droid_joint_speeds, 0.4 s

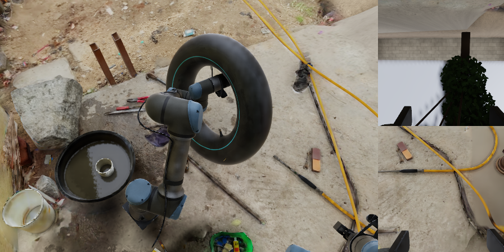R joints -73 -55 -111 -77 82 14, 379 -385 557, 50 -1 -87, 0 -100 1, 88. L joints -61 -126 -97 43 43 -181, 787 384 475, 96 -29 -2, 29 96 -1, 88. Camera -149 -153 1523, 39 40 -83, 72 -70 0

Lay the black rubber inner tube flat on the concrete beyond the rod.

[0.00, 0.00, 0.00, 0.00, 0.00, 0.00, 0.00, -0.07, -0.07, 0.10, -0.07, -0.05, 0.02, 0.00]
